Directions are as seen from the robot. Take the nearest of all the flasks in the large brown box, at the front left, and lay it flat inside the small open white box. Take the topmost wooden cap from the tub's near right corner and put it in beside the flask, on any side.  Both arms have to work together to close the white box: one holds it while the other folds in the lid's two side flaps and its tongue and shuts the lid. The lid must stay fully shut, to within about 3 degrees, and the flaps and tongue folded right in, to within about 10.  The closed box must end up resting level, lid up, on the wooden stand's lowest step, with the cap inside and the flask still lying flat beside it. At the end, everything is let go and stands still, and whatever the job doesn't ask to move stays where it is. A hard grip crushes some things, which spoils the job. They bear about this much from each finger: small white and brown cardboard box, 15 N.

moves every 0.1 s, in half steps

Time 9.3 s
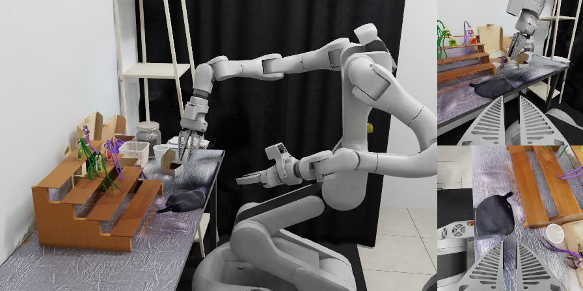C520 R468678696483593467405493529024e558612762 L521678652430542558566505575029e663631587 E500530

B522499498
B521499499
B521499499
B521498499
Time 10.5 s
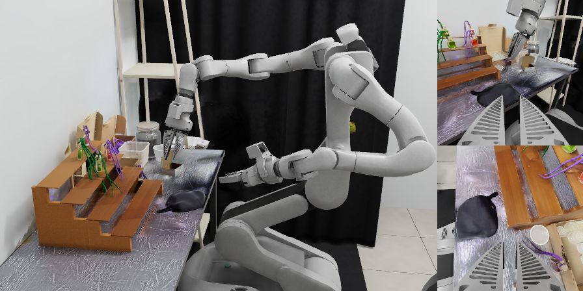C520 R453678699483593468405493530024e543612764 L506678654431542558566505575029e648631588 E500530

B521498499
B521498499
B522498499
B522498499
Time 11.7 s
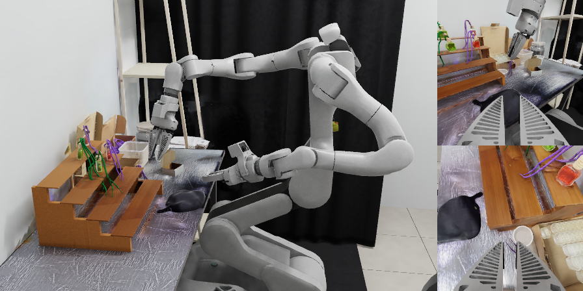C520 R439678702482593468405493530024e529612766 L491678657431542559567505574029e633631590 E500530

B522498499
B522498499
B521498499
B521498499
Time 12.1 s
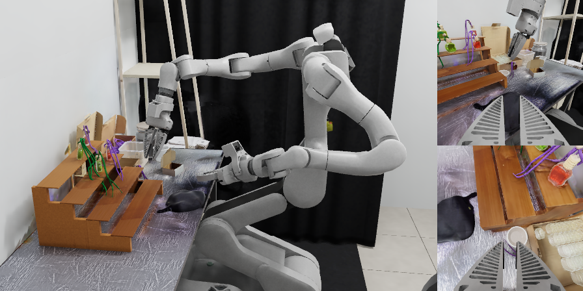C520 R434678703482593468405493531024e524612767 L486678658431542559567505574029e627631591 E500530

B521498499
B521498499
B522498498
B522498498
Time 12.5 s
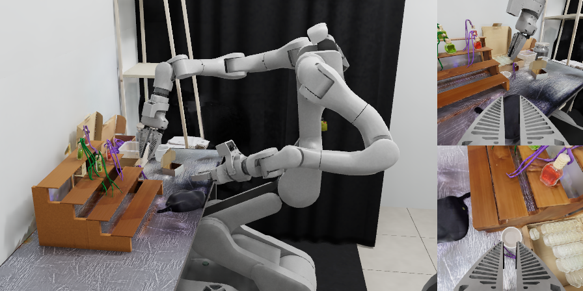C520 R429678704482593468405493531024e520612768 L481678659431542559567505574029e623631591 E500530

B522498499
B522498499
B522498499
B521498499
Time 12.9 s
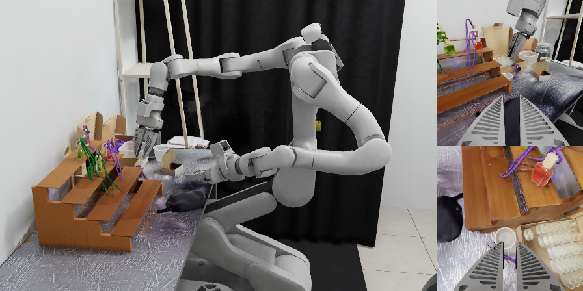C520 R424678705482593468405493531024e515612769 L476678660431542559567505574029e617631592 E500530

B521498499
B521498498
B521498498
B522498499
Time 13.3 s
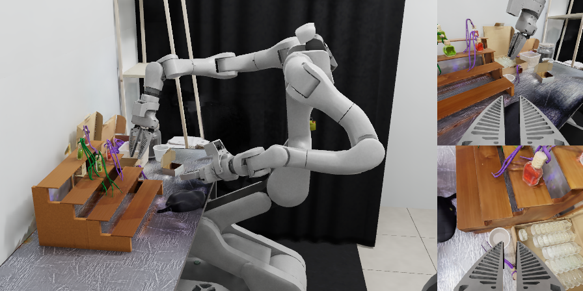C520 R419678706482593468405493531024e510612770 L471678660431542559567505574029e612631593 E500530

B522498499
B522497499
B522497499
B521497499
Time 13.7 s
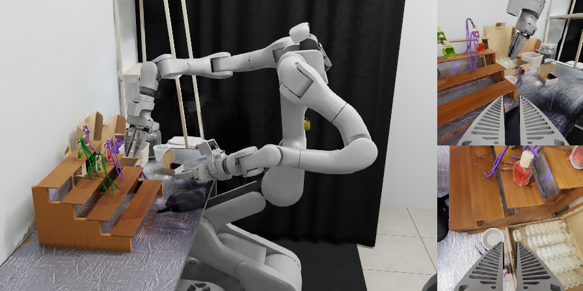C520 R414678707482593468405493531024e505612771 L466678662432542559567505574029e607631594 E500530

B521498498
B521498498
B521498499
B522498499
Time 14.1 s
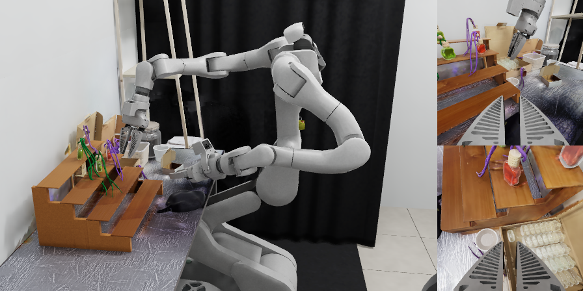C520 R409678708482593468405493531024e501612772 L461678663432542560567505574029e602631594 E500530

B522498499
B522498499
B517498499
B512498499
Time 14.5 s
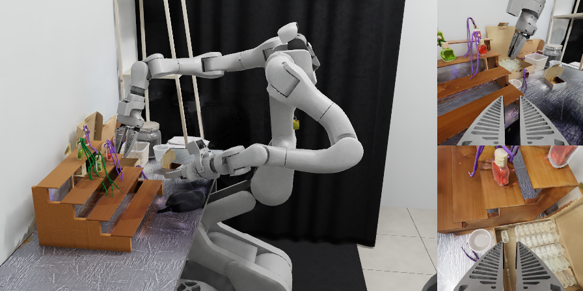C520 R405678709482593468405493532024e496612773 L456678663432542560567505574029e598631595 E500530

B507498499
hold
hold
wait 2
R500520488498486498500
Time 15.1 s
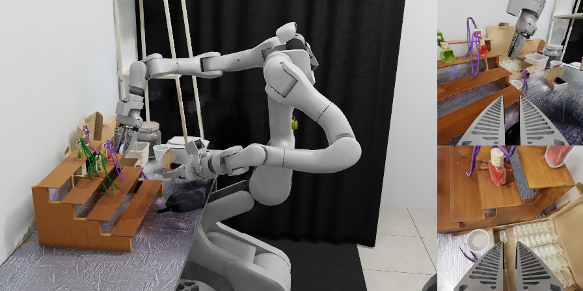C520 R404678709483593467405493530024e495612772 L455678664432542560567505574029e596631595 E500530

R500542476495472497500
R500546476497470496500
R498538480497474496500
R497528482497478496500
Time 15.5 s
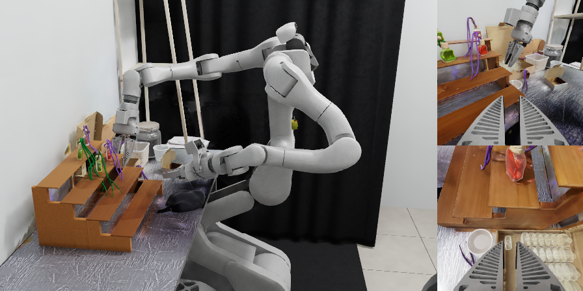C520 R404687704493592462401497511024e494612767 L455678664432542560567505574029e596631595 E500530

R497516493500488498500e491486483
R499512492500490500500e492484489
R490506492498490502500
R494510491498490500500
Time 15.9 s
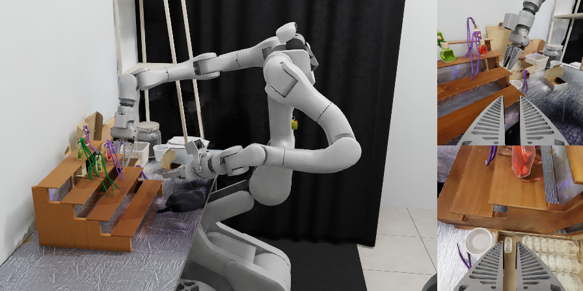C520 R404690703496592461400498503024e492611763 L455678664432542560567505574029e596631595 E500530

R500512490500490498500
R501514492500492498500
R499512494500492500500
R501514496500492500500e495492471
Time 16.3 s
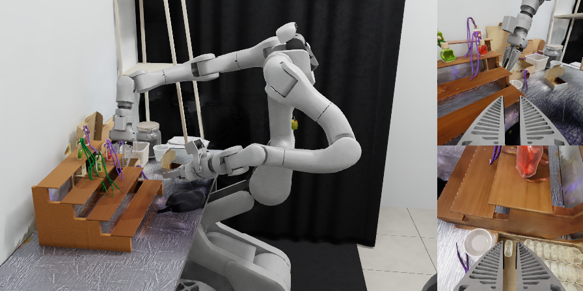C520 R404693701500592460400499497024e491611757 L455678664432542560567505574029e596631595 E500530

R501512496500494498500
R495500495
R499498494
Re499496508
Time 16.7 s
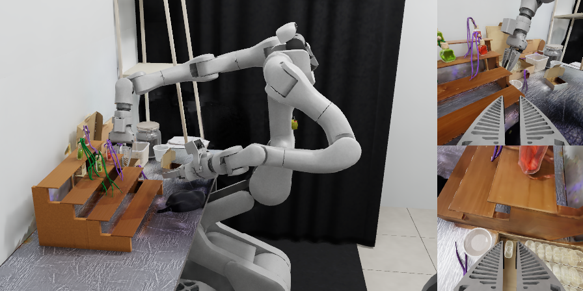C520 R404694701502592460400500495024e491610753 L455678664432542560567505574029e596631595 E500530

hold
R494494501
R496498501
hold
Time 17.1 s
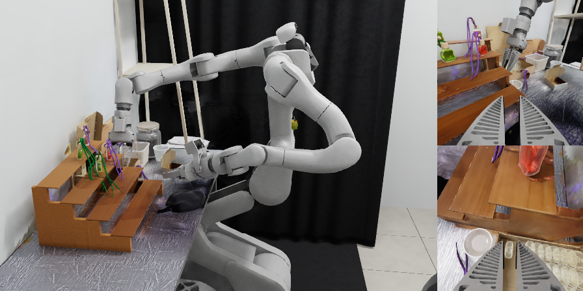C520 R403693701501592460400499495024e490610754 L455678664432542560567505574029e596631595 E500530

hold
hold
hold
hold
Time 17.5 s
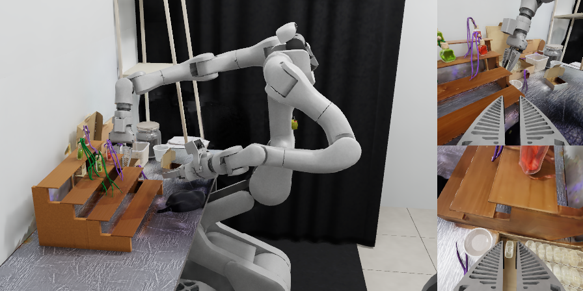C520 R404694701501592460400499495024e490610753 L455678664432542560567505574029e596631595 E500530

hold
hold
R498512502
R496522503
R500522500
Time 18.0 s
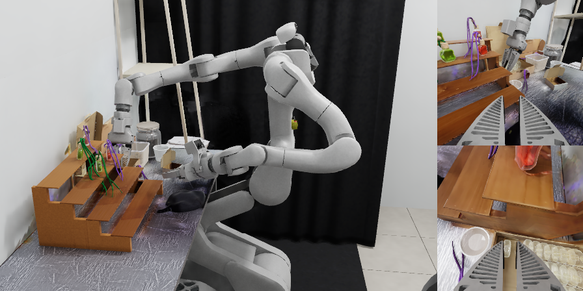C520 R402695701500591459400498496024e490610750 L455678664432542560567505574029e596631595 E500530

R506522499e502508491
R506522501e503508495
R492506499e502506489
R499512496
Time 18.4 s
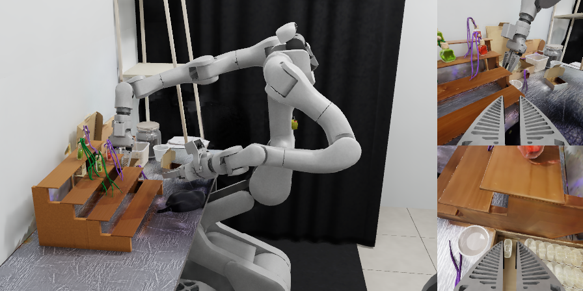C520 R402698701500592460400498496024e491611747 L455678664432542560567505574029e596631595 E500530

R506520499
R504520499
R502516500
R502510500
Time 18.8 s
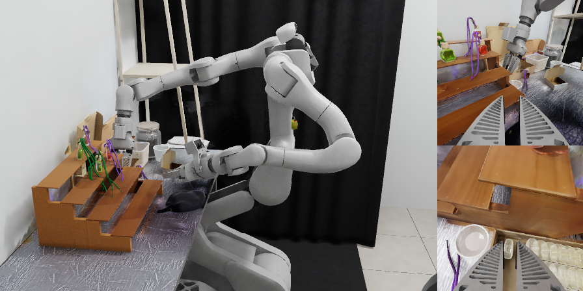C520 R403701701500592460400498496024e492612745 L455678664432542560567505574029e596631595 E500530

R502506500
R502504500
R502504500
hold
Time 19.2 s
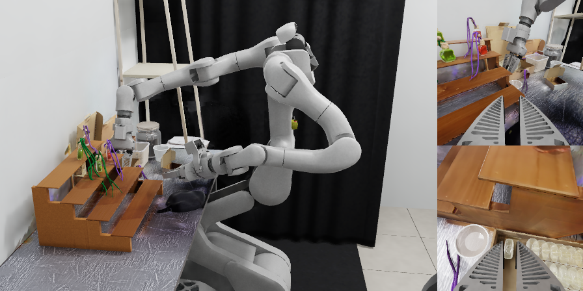C520 R403701701500592460400498496024e492613745 L455678664432542560567505574029e596631595 E500530

hold
R502502500500500500476
R502502500500500500476
R500500500500500500487
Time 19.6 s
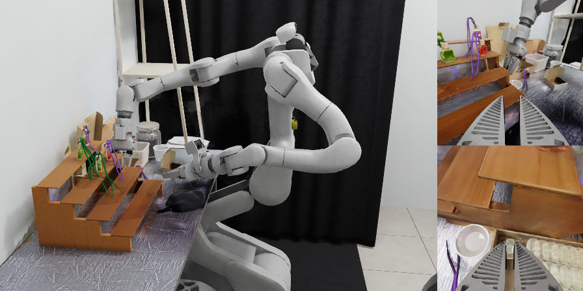C520 R403701701500592460400498496014e492613745 L455678664432542560567505574029e596631595 E500530

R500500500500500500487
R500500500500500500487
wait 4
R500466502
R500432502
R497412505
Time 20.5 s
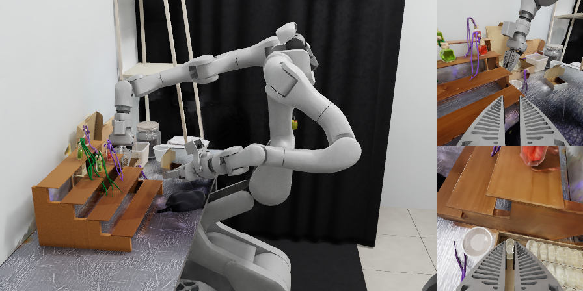C520 R403694700502591460400500495012e491609749 L455678664432542560567505574029e596631595 E500530

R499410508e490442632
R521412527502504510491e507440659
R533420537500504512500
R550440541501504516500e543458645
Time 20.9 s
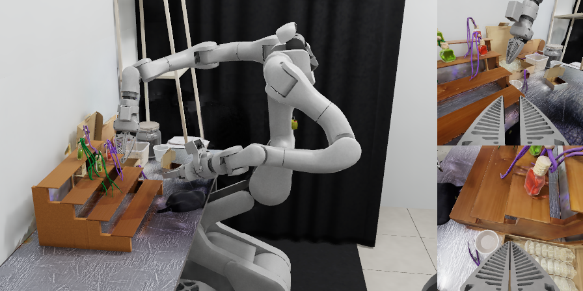C520 R409681703496591460400494496000e492601773 L455678664432542560567505574029e596631595 E500530

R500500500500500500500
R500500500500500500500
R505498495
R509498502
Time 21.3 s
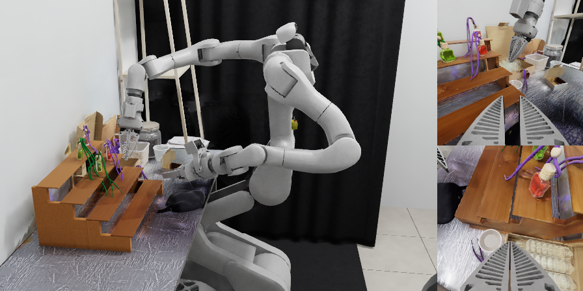C520 R410680703494591460400492496000e494599779 L455678664432542560568505574029e596631595 E500530

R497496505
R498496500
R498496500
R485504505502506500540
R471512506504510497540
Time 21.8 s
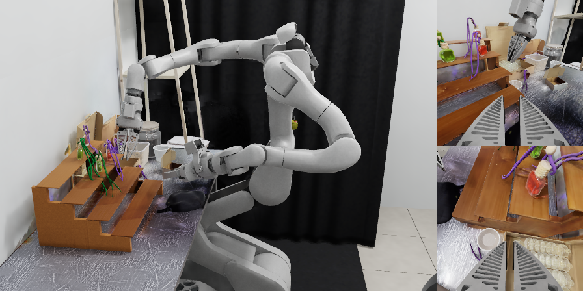C520 R408680704493592461400492498023e493599778 L455678664432542560568505574029e596631595 E500530

R478510504502506498540
R486512501502504498521
R482516503501506496512
R482516503503506495500
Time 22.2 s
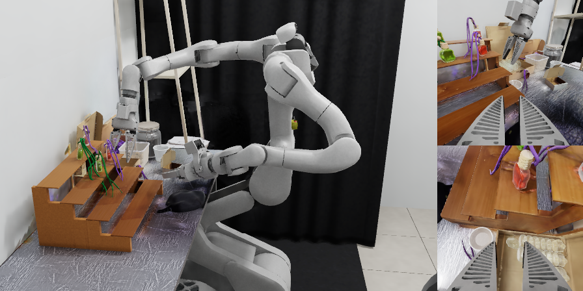C520 R403681705493592462400494503055e491600773 L455678664432542560568505574029e596631595 E500530

R492510501
R494510501
R491510504502502500500
R491512504502504498500
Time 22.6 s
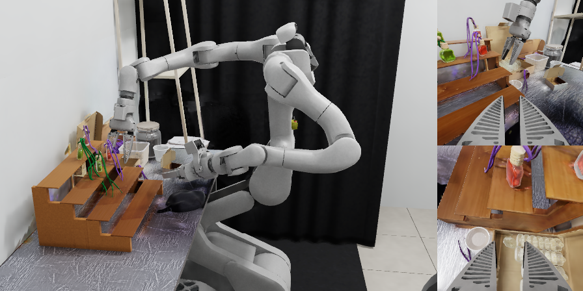C520 R401682705493593463400494505055e490600769 L455678664432542560568505574029e596631595 E500530

R491512504502504498500
R491512504502504498500
R494510501
R498508500
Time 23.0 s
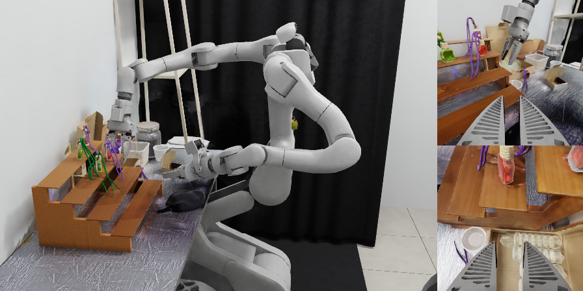C520 R399683706493593463400495508055e490601766 L455678664432542560568505574029e596631595 E500530

R502506502
R502504502e498492502
R502504502
R494494499
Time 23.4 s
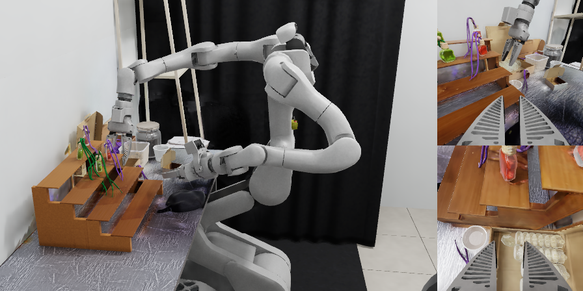C520 R400684706493593464400496507055e490600766 L455678664432542560568505574029e596631595 E500530

hold
hold
hold
hold
hold
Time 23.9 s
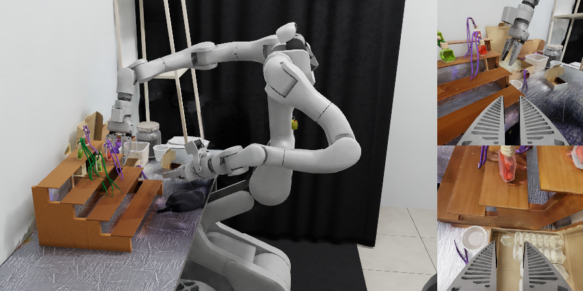C520 R400684706493593464400496507055e489600766 L455678664432542560568505574029e596631595 E500530

hold
hold
R502502500500516498489
R504504501497532494489
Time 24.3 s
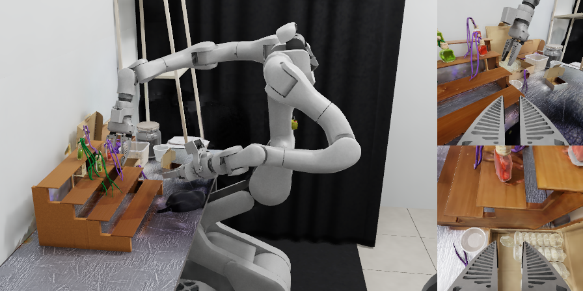C520 R399685705491593464401496515047e490600767 L455678664432542560568505574029e596631595 E500530

R507504503497536493494
R507506505497536493500
R511510502497536493500
R511512502496538491500
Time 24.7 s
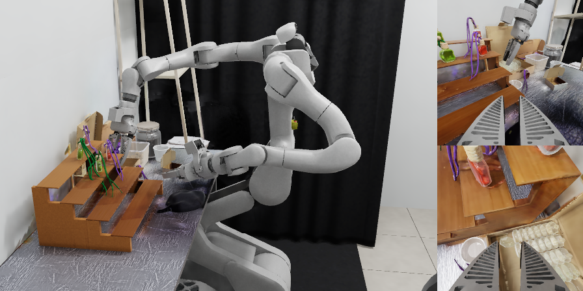C520 R399684706485592464409501540044e490601769 L455678664432542560568505574029e596631595 E500530

R513514502496538491500
R514514501496536491500
R514516501496534491500
R513518502496536491500
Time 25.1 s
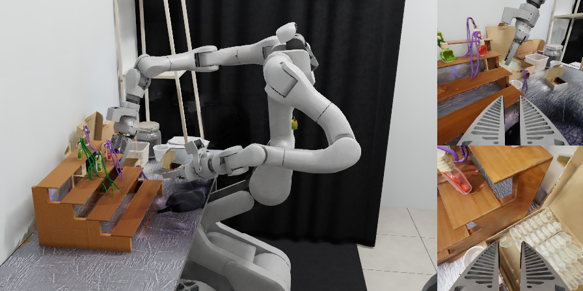C520 R400684706480592466423507563044e491605767 L455678664432542560568505574029e596631595 E500530

R516520497496536491500
R518522497496534491500
R518524497496534491500
R518526497496536489500
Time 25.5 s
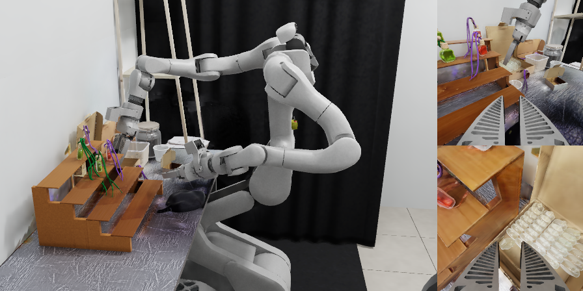C520 R400685706475591468443512581044e492612760 L455678664432542560568505574029e596631595 E500530

R519530492495536487500e506526468
R511524496496534491500
R504516497497536493500
R511522492494536491500
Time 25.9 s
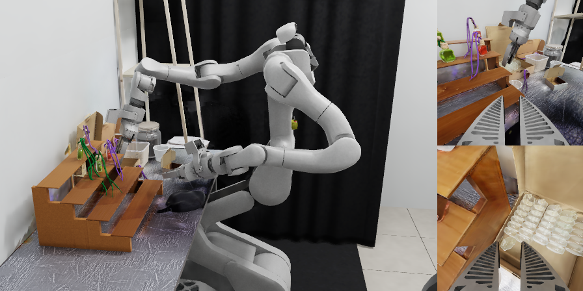C520 R400687705472592473467518593044e493617754 L455678664432542560568505574029e596631595 E500530

R514526487494534489500e512528479
R510524488494534491500e511522492
R500514500497538493500
R501514496495538493500
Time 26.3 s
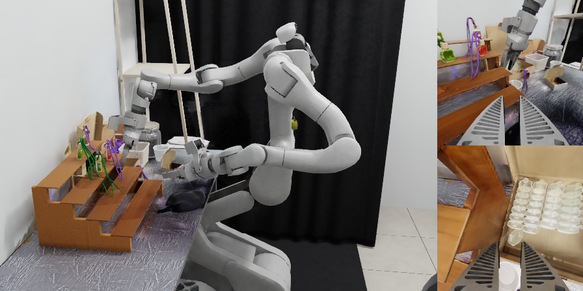C520 R404693701474593475492523597044e495620754 L455678664432542560568505574029e596631595 E500530

R481496516497540496500
R476488515498540498500
R477482508498524502500
R483480505499506504500
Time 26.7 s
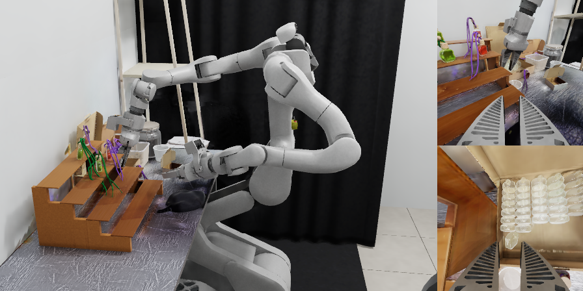C520 R402693702471593480513525596044e493614763 L455678664432542560568505574029e596631595 E500530

R496492501
hold
hold
hold
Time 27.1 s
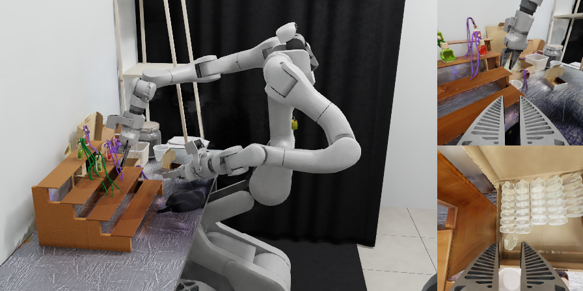C520 R402692703470593480513525596044e493613763 L455678664432542560568505574029e596631595 E500530

hold
hold
hold
R496516501
R492530500
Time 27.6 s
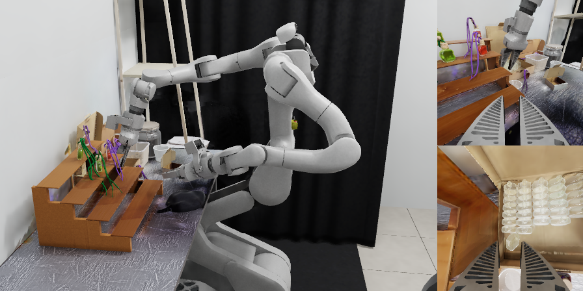C520 R401693702470593479512526596044e493613763 L455678664432542560568505574029e596631595 E500530

R495530505
R498528502e494486499
R499530504e492482501
R489506504
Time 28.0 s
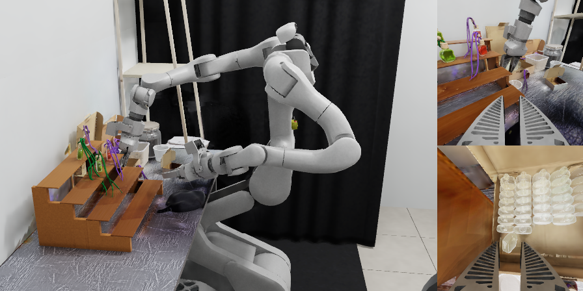C520 R401699702471593479512525596043e493612762 L455678664432542560568505574029e596631595 E500530

R490504502
R496514501
R498518502e495488497
R498518502e493486497
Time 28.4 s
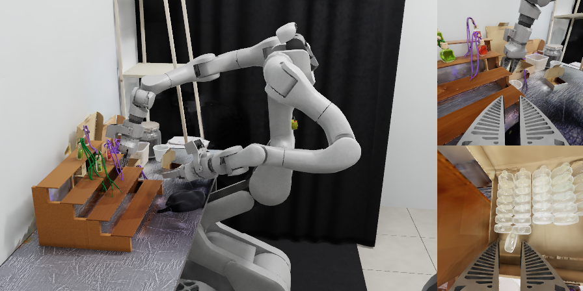C520 R401702702471593479512525596043e492612762 L455678664432542560568505574029e596631595 E500530

R490506502
R492510501
R496510501
R498508500
